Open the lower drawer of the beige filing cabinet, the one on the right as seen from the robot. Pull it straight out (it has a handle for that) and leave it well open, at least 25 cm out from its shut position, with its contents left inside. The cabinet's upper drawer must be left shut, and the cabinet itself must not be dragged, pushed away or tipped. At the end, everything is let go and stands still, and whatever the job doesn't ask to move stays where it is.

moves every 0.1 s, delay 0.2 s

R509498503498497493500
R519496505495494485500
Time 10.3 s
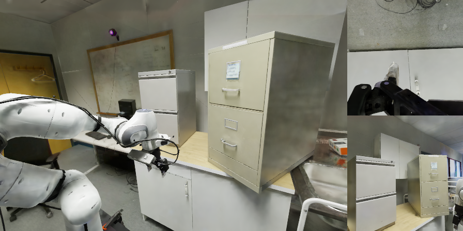C513 R473615420507599513417498556088e381524334

R532493509494492480500
R541492512493491478500
R539493509494494482500
R544493509494495483500
R548492511494495484500
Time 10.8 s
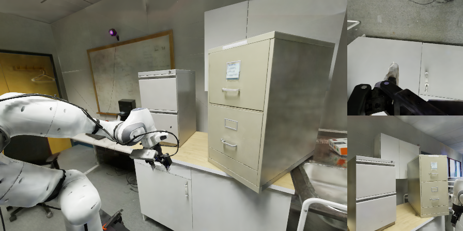C513 R481612423523597510414516548088e381523336

R551490512493495483500
R553489515493495483500
R555488516493495483500
R554489517494495484500
R555489517494495483500
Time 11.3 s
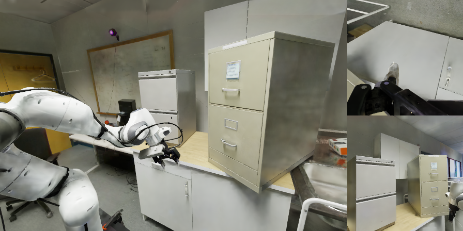C513 R495609426543590507416537539088e383518345

R556489518494494483500
R554489518494494484500
R554489519495494484494
R555489520495494483494
R554489520495494484495
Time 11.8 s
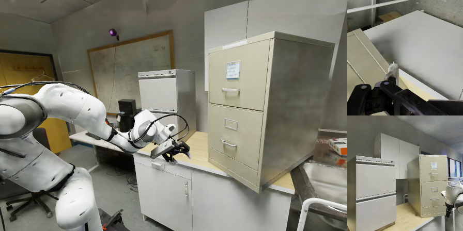C513 R512605430561579504423557528087e390514358

R554490521496494484493
R555489522496494484493
R554489522497493484493
R555490523497493484494
R556490524497492484494
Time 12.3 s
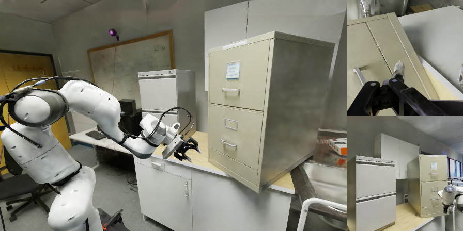C513 R529601435576564504436575517074e399512369

R554490524498493485495
R555489524497493484494
R553489522497493483494
R548490521497493484495
R541492519497494485493
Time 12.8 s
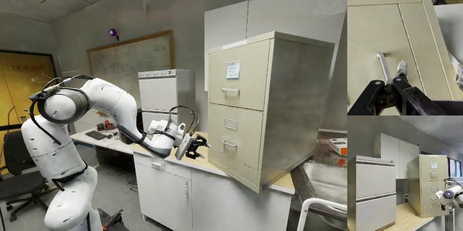C513 R545597440587548508451587506064e412512374

R535492517498494486493
R529493516498495487493
R524493514499495488500
R519494512499496491500
R516494512499496491500
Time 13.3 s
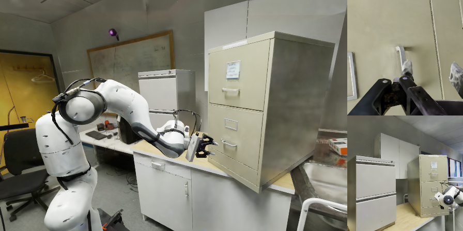C513 R557595444594533513468595497055e422513377

R515494512499496491500
R515495512499496490500
R515496512499496490500
R513497511500496492500
R510497510501497494500
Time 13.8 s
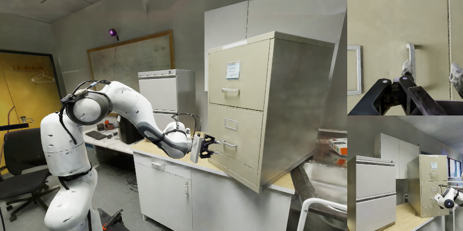C513 R561594446596523516478597492055e426514378

R507497508501498497500
R506496508
R505496507
R505496507
R504497506
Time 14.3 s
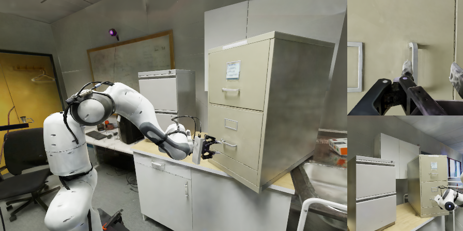C513 R563594447597518518483598491055e428515379

R503499504
R502501502
hold
hold
hold
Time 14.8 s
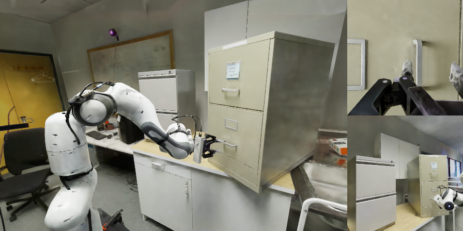C513 R564593448597517519484598492055e429515379

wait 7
R510499503
R520500507
R521501507
R525504508499500500493
R525507508499500501492
R525507507498500501494
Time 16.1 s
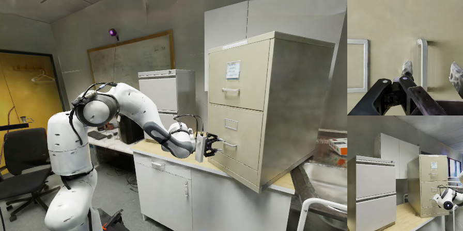C513 R567592450597516519485599493055e430516380

R523506507
R519506506
R516505505498499501492
R514504505498499501492
R513504505498499501494
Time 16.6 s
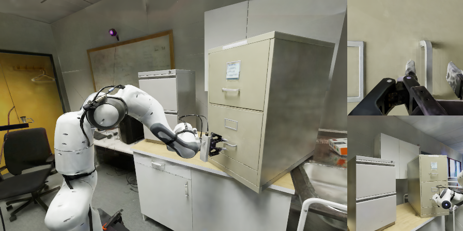C513 R573593452597516519485599494047e437518381

R513504505
R511504505497500502500
R509505504497500502500
R506505502497500502500
R504505501498500502500
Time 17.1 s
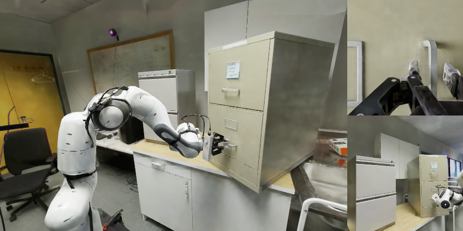C513 R577593454597515519486599494039e440520382

R503505501498500502500
R503504501498500502500
R502504501
R502504500
R501503500
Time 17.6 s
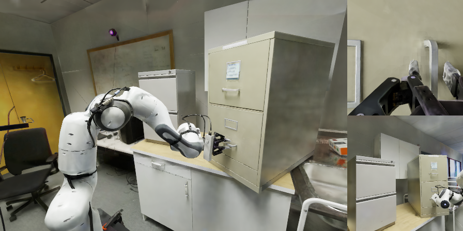C513 R578593454597515519486599493039e441520383

hold
hold
hold
hold
R499499499500500500461
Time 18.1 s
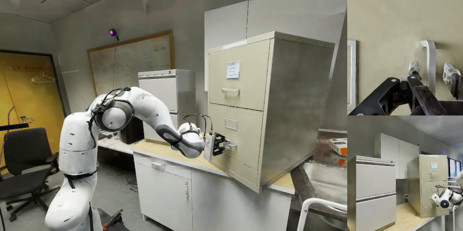C513 R579594454597517519484598492039e442521383

R499499499500500500461
R499499499500500500464
R499499499500500500475
R499499499500500500485
R499501499500500500489
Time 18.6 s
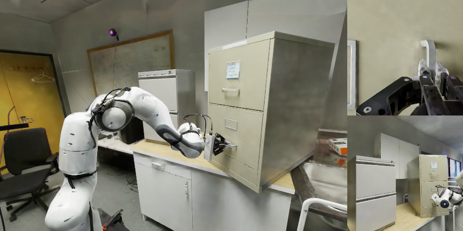C513 R579594454597517519484598492013e441521383

R499501499500500500489
R499501499500500500489
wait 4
R494501496
R489501494
R478501487
R467501481
R454501473
R444501467
R444501467
R440501465
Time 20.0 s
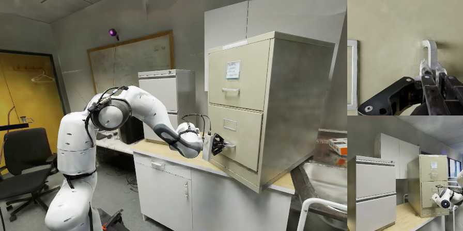C513 R575594452597517519484598492011e438519382

R439500465
R440500465
R438500465
R437500464
R439500466
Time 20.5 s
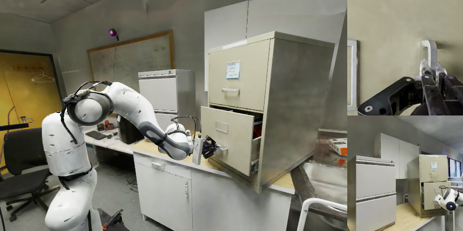C513 R563594445597518519483598491011e426515378

R438500465
R438499465
R439499466
R439499466
R438499466
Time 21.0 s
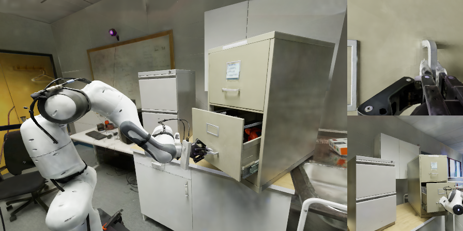C513 R547594436597519518483598491011e411512374

R442499468
R444499470
R449499473
R454499476
R462499480
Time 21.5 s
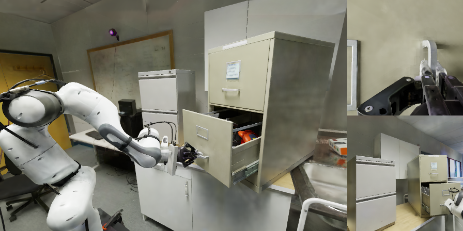C513 R531594427597518518483598491011e393513368

R466498483
R471498486
R474498488
R476498489
R478498490
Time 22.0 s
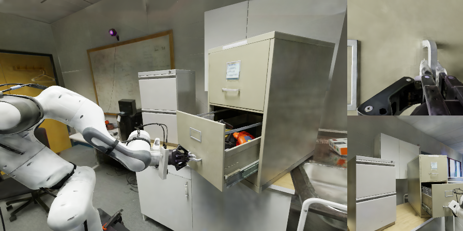C513 R522594422597518518483598491011e382515363

R479498491
R479498491
R480498492
R483498493
R485498494
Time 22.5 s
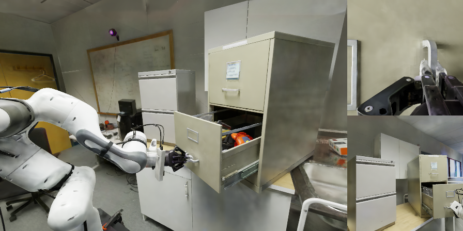C513 R519594420597518518484598491011e377517361

R487498495
R488498496
R489498497
R489498497
R489498497
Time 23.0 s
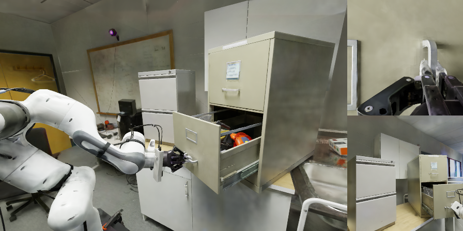C513 R517594419597518518484598491011e375518360

R489498497
R489498497
R489498497
R489498497
R489498497
R489498497
R489498497
R489498497501499499519
R489498497501499499519
R490498497501499499519
R493496496501500498509
R496496496
R498497497
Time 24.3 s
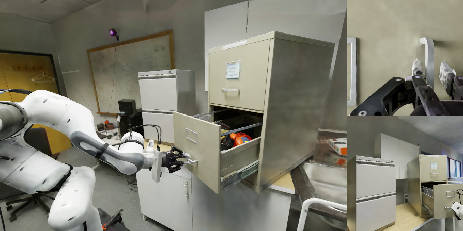C513 R515594419596518519483598491030e373519360

R500499499
hold
R503501502
R503502502
R503502502
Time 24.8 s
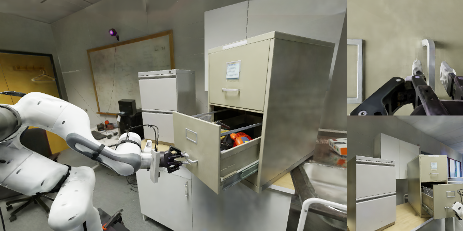C513 R514593418597516519485599492031e370521358

R497502498499500501525
R491502495499500501525
R486501492499500500540
R482500489499500500532
R481497488499500499522
R483496489499500499512
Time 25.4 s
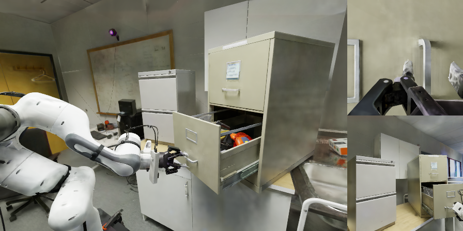C513 R513594417597517519484598492058e369521358

R485495490499500499515e471519497
R486496491499500499512e473518499
R487497491499501499513
R489498489498501499506
R491498488
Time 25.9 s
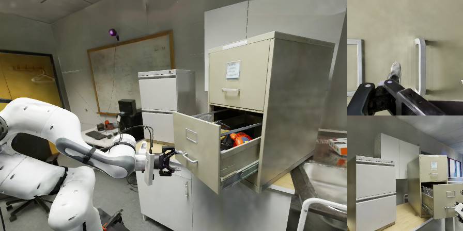C513 R508594415596517520484598493085e362526355

R494498489
R497498491
R498498492
R499499493
R500499493
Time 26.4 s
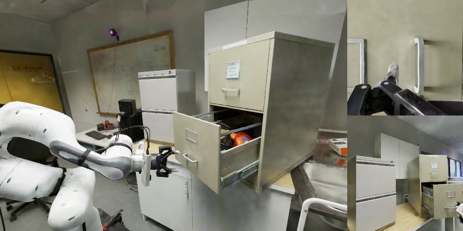C513 R505594414596517521484599493088e358529355

R500499494
R500499496
R500500498
hold
hold
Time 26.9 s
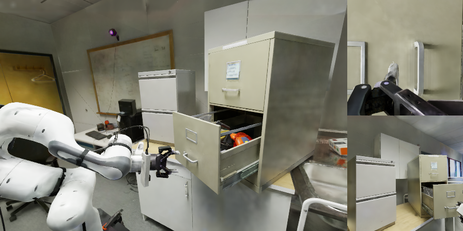C513 R505594413597517519484598492088e356530356

hold
hold
hold
hold
hold
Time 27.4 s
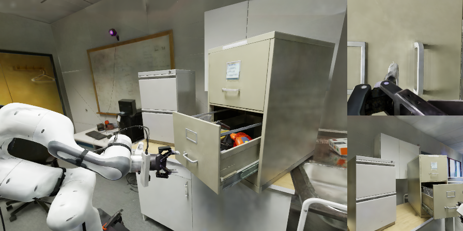C513 R505594412597517519485598491088e356530356

hold
hold
hold
hold
hold
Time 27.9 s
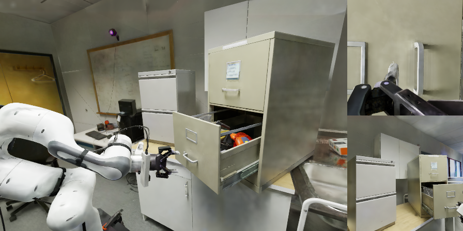C513 R505594412597517519485598491088e356530356

hold
hold
hold
hold
hold
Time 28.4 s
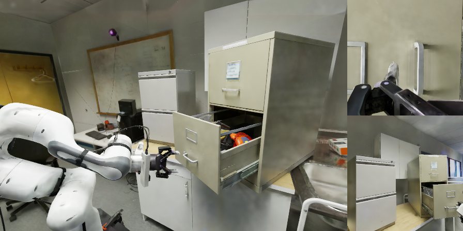C513 R505594412597517519485598491088e356530356

done
